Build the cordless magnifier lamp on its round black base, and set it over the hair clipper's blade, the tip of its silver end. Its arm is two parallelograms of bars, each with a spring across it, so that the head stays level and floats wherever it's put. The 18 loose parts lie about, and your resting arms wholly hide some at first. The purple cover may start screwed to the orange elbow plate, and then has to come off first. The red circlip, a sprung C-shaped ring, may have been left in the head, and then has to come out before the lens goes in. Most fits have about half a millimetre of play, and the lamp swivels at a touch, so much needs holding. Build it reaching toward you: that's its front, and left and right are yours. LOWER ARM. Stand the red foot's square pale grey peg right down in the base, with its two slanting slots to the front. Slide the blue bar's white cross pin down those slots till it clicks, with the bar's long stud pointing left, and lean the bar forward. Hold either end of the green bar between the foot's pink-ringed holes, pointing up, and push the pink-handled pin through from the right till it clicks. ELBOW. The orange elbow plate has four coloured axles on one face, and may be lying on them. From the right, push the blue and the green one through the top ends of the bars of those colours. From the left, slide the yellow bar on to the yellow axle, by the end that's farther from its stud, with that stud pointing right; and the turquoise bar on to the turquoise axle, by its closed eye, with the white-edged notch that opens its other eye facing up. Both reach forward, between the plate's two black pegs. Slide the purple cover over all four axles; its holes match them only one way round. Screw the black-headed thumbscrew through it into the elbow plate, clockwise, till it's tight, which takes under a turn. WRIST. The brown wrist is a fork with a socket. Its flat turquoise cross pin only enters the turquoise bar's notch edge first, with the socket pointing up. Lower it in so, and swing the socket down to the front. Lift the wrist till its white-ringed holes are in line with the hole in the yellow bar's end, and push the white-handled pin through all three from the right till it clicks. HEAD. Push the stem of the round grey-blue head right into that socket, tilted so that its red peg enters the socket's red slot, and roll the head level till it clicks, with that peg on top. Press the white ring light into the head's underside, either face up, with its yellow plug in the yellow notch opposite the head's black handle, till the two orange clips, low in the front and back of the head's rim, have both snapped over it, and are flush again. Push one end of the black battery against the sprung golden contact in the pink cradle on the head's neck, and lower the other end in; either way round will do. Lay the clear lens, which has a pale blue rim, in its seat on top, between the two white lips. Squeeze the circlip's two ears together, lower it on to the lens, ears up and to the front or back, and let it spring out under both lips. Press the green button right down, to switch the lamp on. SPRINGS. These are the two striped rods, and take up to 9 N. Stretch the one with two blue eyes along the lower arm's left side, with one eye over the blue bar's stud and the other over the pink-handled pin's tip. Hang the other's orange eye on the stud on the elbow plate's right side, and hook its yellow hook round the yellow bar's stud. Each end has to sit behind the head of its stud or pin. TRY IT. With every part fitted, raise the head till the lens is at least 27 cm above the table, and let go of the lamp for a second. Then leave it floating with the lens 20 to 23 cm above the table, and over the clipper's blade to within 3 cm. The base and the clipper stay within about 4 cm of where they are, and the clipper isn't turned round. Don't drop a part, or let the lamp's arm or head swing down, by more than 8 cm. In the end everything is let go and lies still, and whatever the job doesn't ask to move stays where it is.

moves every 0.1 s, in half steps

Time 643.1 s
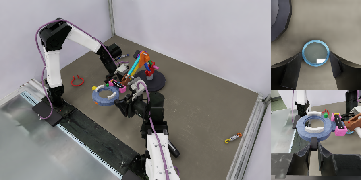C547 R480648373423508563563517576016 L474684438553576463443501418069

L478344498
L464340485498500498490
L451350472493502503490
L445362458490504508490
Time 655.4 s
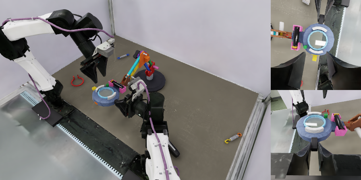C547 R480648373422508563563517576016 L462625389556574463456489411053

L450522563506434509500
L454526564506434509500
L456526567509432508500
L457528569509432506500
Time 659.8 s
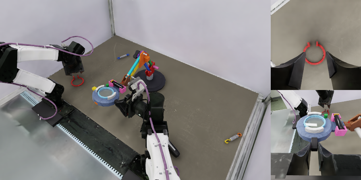C547 R480648373422508563563517576016 L409675456476573564594501534053

L476504505511486506500
L476504505511488508500
L479502504509488508500
L485498505507492506500
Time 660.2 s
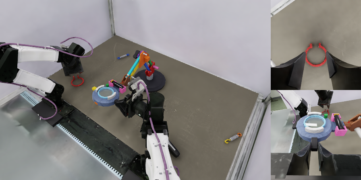C547 R480648373422508563563517576016 L407676456472571565593502538053

L491496506505494503500
L493498503
hold
hold
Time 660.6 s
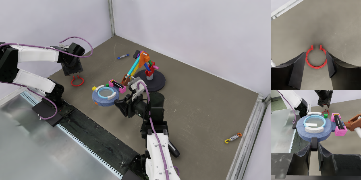C547 R480648373422508563563517576016 L407676456470569566592502540053

hold
hold
L499518504
L498532510
L497540514
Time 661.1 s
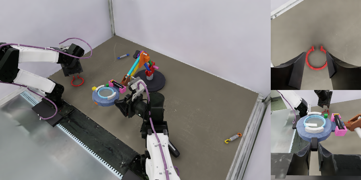C547 R480648373422508563563517576016 L405678457468568566591502542053

L501536516
L509522514498504498500
L511516515501506496500
L514512513501506496500
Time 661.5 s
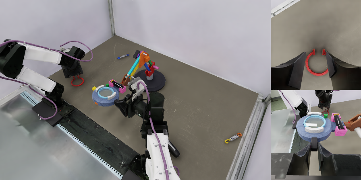C547 R480648373422508563563517576016 L405682458467568565590503543053

L510518510499506496500
L509518506496506497500
L509518506496506497500
L511518506496508497500
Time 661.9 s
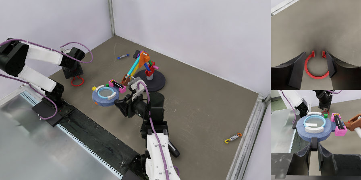C547 R480648373422508563563517576016 L404684459466568565590503543053

L511518506496508497500
L511514504496508497500
L512508502497508495500
L514504503497508495500
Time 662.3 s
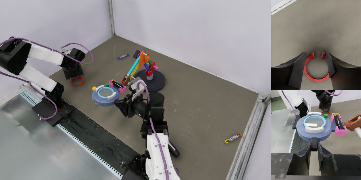C547 R480648373422508563563517576016 L404686460466568565590503543053

L512504500496508497500
L510504500496508497500
L510504500496506497500
L506504499
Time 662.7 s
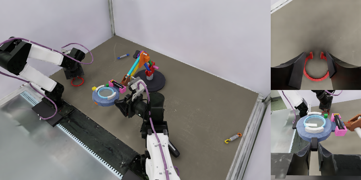C547 R480648373422508563563517576016 L405686460469569566591502541053

L504502499
hold
hold
hold
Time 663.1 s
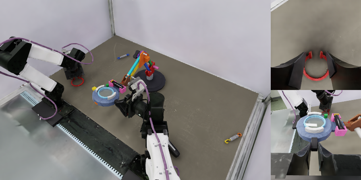C547 R480648373422508563563517576016 L406686460470569565592502540053

hold
L498500500500500500460
L498500500500500500460
L498500500500500500460
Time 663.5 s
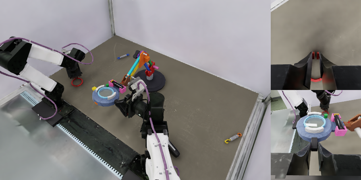C547 R480648373422508563563517576016 L405686460470569565592502540014

L500500500500500500484
L500500500500500500490
L500500500500500500491
L500500500500500500491
L507458495500502500491
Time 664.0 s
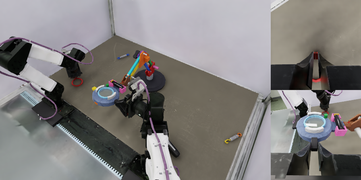C547 R480648373422508563563517576016 L405686460469569565592503540011

L514416493500506500491
L533384476498514500491
L549372461498520500491
L555394430489526504491
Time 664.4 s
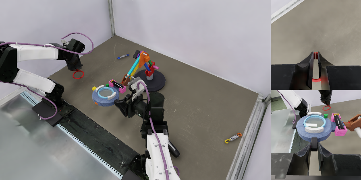C547 R480648373422508563563517576016 L413669459479568570595497531011

L547412410484524509491
L541418406485522511491
L541414408490520510491
L540416412494520511491
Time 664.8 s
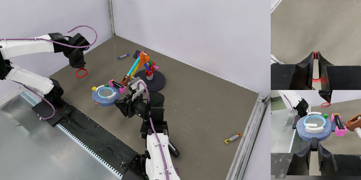C547 R480648373422508563563517576016 L426655446495572569599497511011

L539418416496520511491
L541424419497522514491
L543426421498522512491
L539432430500520508491
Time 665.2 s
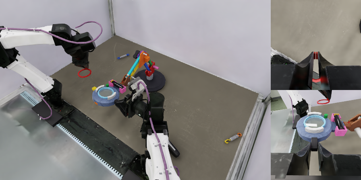C547 R480648373422508563563517576016 L438644432506575566600500491011

L535440440503516507491
L526448450503514507491
L532450451503516505491
L536452452503518505491
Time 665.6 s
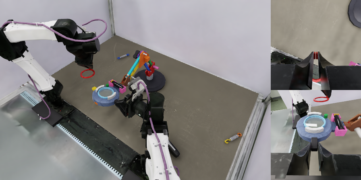C547 R480648373422508563563517576016 L446637422513577563598501479011

L539456451503520505491
L543460448503522505491
L546464444501522504491
L546466444502524502491
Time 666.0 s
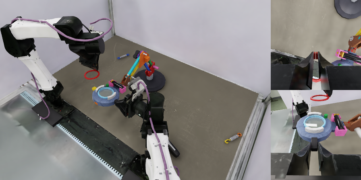C547 R480648373422508563563517576016 L455631414521577561594501466011

L549470441500524502491
L547474438499528504491
L549476439499528506491
L550484437499530506491
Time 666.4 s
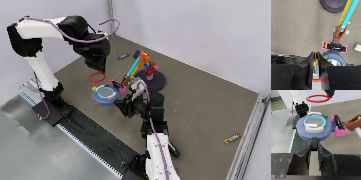C547 R480648373422508563563517576016 L466627403530577556588499453011

L547490440499530506491
L540496445499528506491
L539494451497526504491
L526494464498518500491
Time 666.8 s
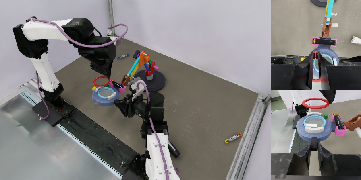C547 R480648373422508563563517576016 L471628397534579552583501444011

L520502471498514500491
L513508476498510498491
L513514476500510500491
L511520478500508500491
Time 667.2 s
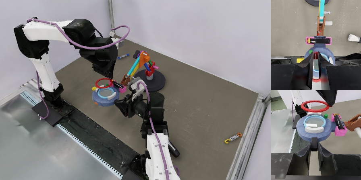C547 R480648373422508563563517576016 L474628395537579549581499441011

L506522479502508502491
L506524481502508502491
L506520481502508502491
L508522481502508502491
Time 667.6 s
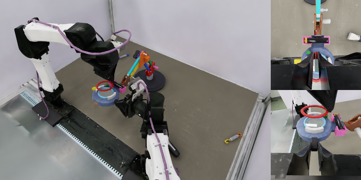C547 R480648373422508563563517576016 L475631393538579549579499439011

L505516485500506502491
L502512488
L500508490
L498508491
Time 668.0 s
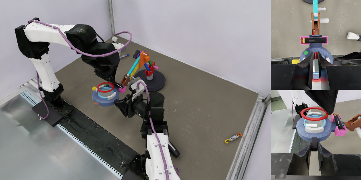C547 R480648373422508563563517576016 L475632392539579548578499438011

L497508493
L497508493
L497506493
L499504496
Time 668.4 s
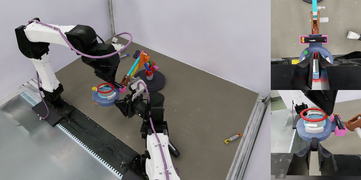C547 R480648373422508563563517576016 L475633391539579547578499437011

hold
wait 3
L498506502502500500491
L498512502504498499491
L498516502
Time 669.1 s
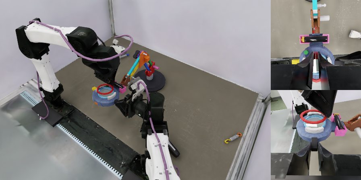C547 R480648373422508563563517576016 L474635391537580548577503436010

L502510502503498495491
L505500503502496492491
L507490506502496490491
L507486506502496490491
